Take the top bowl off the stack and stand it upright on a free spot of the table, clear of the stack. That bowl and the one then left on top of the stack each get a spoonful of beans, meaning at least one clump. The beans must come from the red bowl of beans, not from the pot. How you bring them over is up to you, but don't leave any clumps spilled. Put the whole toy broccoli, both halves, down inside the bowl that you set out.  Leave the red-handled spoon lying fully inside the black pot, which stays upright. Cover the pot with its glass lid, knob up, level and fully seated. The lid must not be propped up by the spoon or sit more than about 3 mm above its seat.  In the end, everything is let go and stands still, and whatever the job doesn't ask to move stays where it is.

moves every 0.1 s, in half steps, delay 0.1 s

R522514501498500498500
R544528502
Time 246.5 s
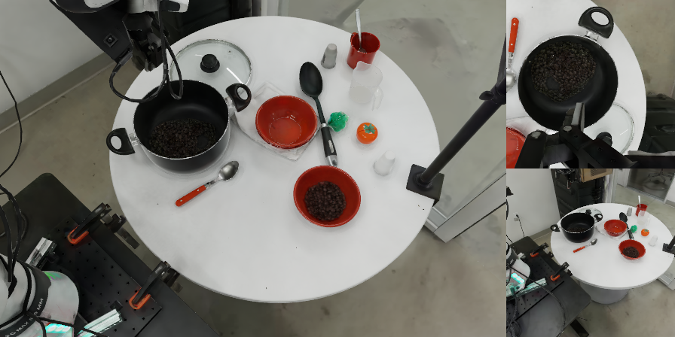C563 R442644387475596514427472563088e399534285

R568542503497500494500
R590552508497500492500
R597556511497498492500
R601556516495498491500
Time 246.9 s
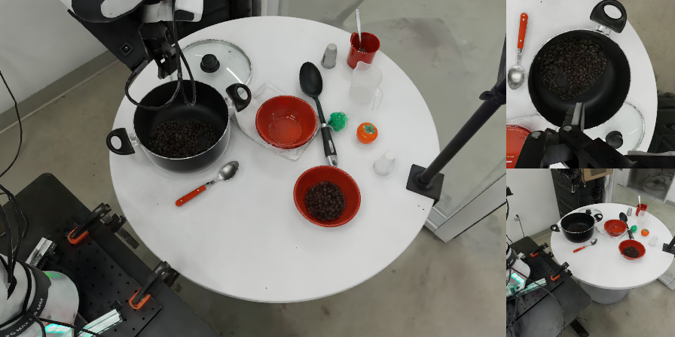C563 R449649387477596513428474564088e403535289

R601556516495496489500
R601554518495496489500
R578540517497496492500
R578540517497498492500
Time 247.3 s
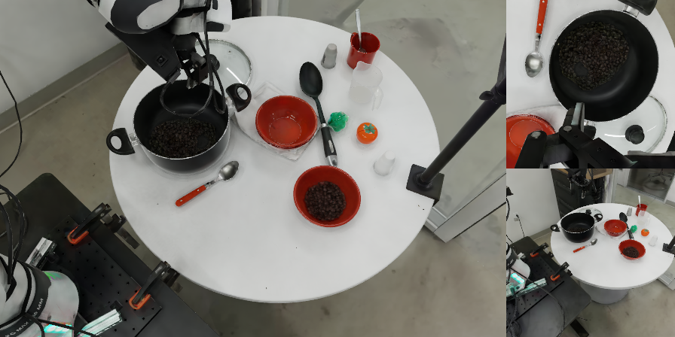C563 R461658387480597511427478565088e409537297

R585542516497498492500
R593546515497498492500
R577538513499496492500
R581542513497496492500
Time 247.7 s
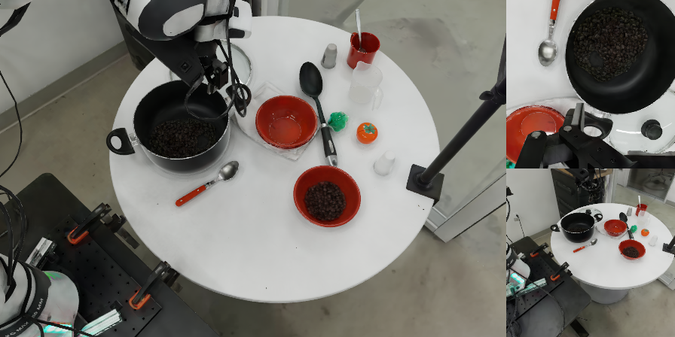C563 R471664388483598509426481565088e415540303

R585544514497496492500
R595548515497498490500
R579538513497498492500
R581542511497498492500
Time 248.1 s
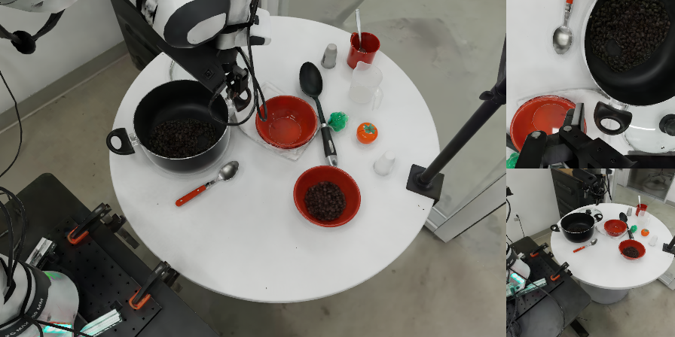C563 R481670389486599508426484565088e421543308

R585544514497496492500
R595548515497496490500
R579540513497496492500
R583542513497496492500
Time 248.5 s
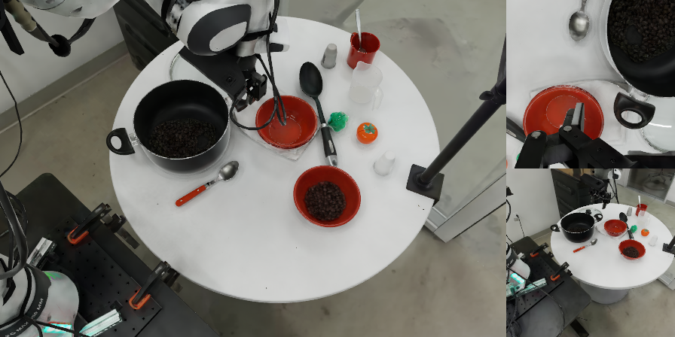C563 R490677389489599506425488566088e426548313

R587544514497496492500
R597548513497498490500
R581540511499498492500
R583544511497498492500
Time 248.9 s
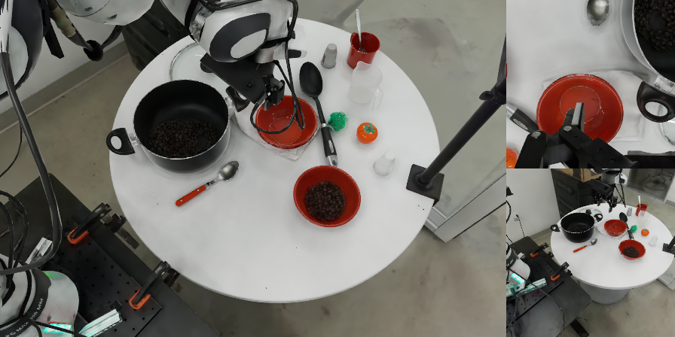C563 R500683390491600504425491566088e432554318

R587546514497496492500
R597550515497496490500
R581540513497496492500
R579540513497496492500
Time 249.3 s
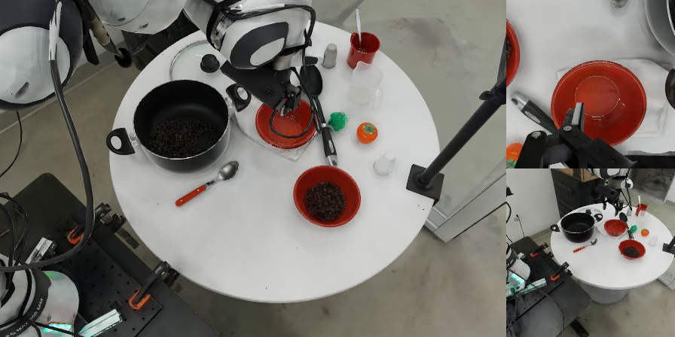C563 R510689390494600503425494566088e437560322

R575536512497496492500
R571532512497496492500
R567530511499496492500
R559526510499496494500
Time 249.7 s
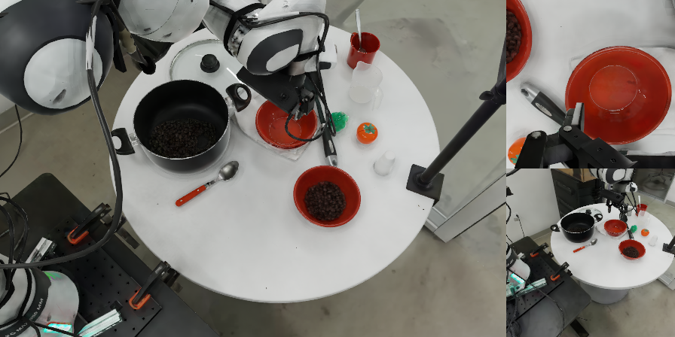C563 R518695391497600501425497566088e442566326

R545516508499496494500
R541512508499498494500
R537510507
R536508505
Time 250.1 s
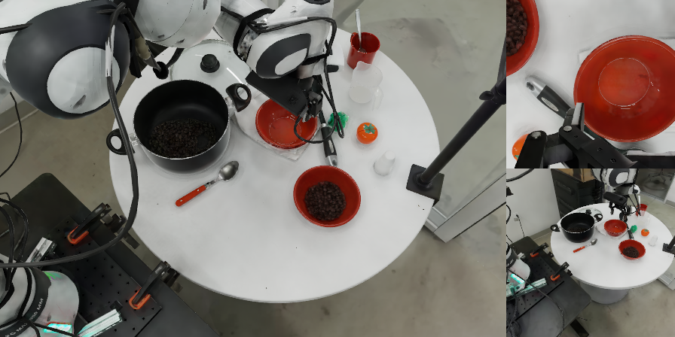C563 R522698391498600501425498566088e444571327

R536510505
R536510503
R536510503
R530508502499496496500
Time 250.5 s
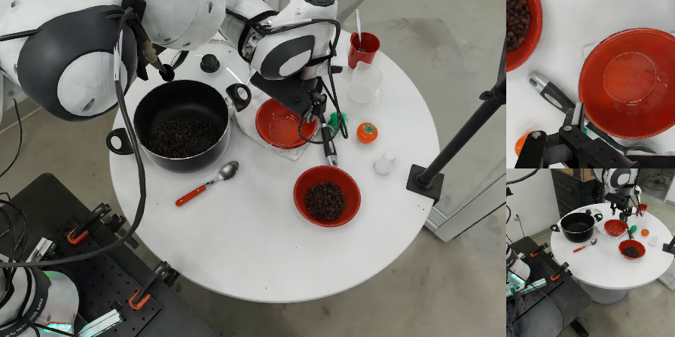C563 R525699392499600501425498566088e445573328

R524504501
R520502503
R518498502
R516498502
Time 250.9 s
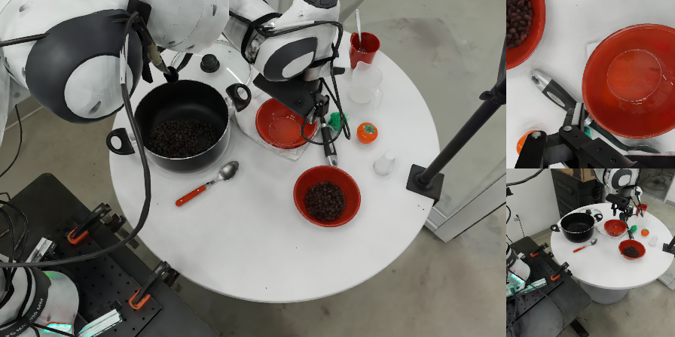C563 R527700392499600501425499566088e446574328

R512498500
R508500499
R504500499
hold
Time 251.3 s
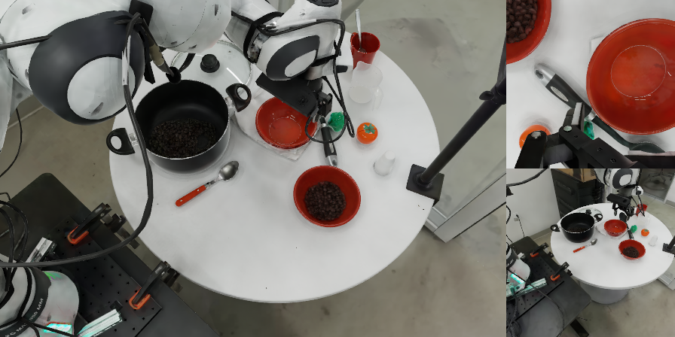C563 R529700392501600501424500565088e447575328

hold
hold
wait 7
R510514489500500502460
R525528479500500502460
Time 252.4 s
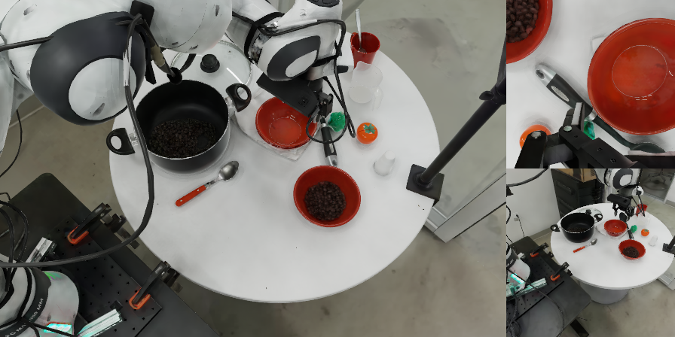C563 R529700392501600500424500565087e447575328

R536546471500500500460
R543556469500500500460
R542556475500500500464
R534544488502500498474
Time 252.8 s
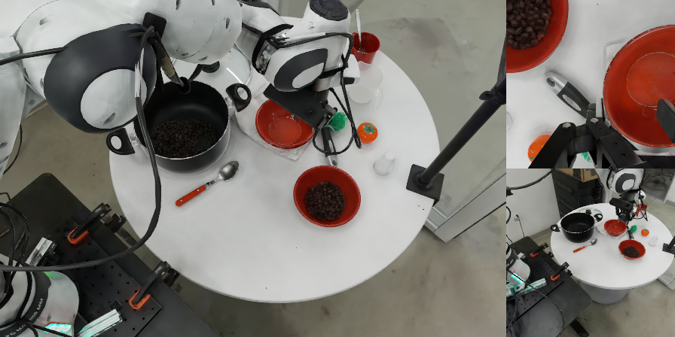C563 R532705387499600499424500565049e450578328

R524540499502500498484
R517534506504500499495
R513532510
R513530510
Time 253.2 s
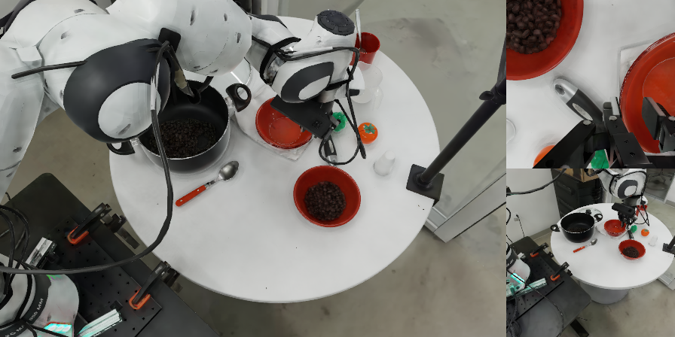C563 R535711384499600498424501565028e452583328

R513522510505502497500
R511520512506502497500
R510520514506502497500
R510522514506502497500
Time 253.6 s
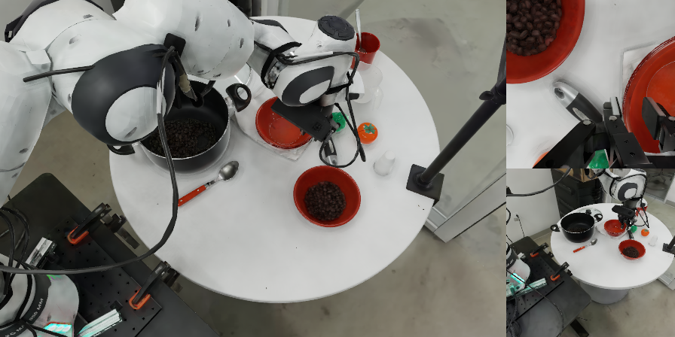C563 R535714384498600497424501564028e453585329

R510526514506502497500
R510522514506502497500
R510516514507502495500
R510510514507502495500
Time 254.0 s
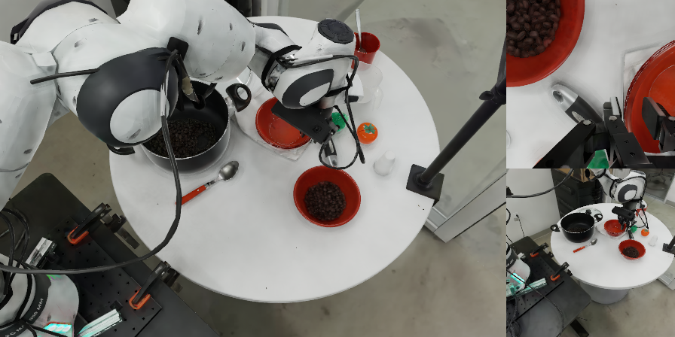C563 R535716384498600497423501564028e454587329

R510506514507502495500
R508506513506502497500
R508506513506502497500
R507506511506502497500
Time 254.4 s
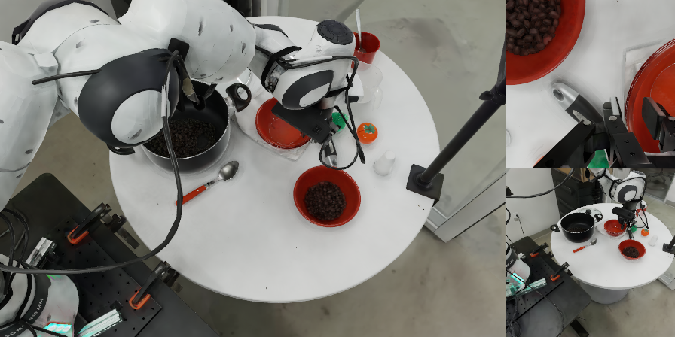C563 R536716384499600497423501564028e454587329

R503504508
R501502504
R498500502
hold
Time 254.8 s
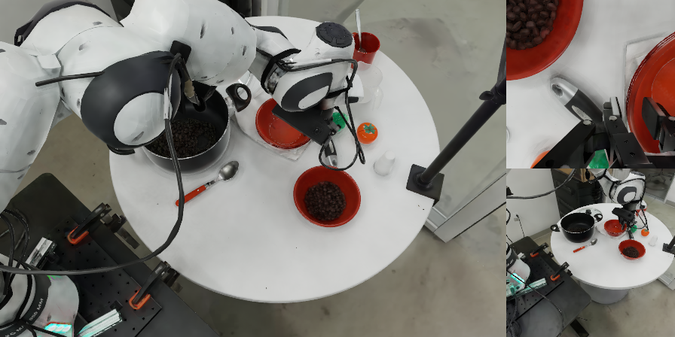C563 R537717386500600500424501565028e454588329

hold
hold
hold
hold
R498500498500498500472
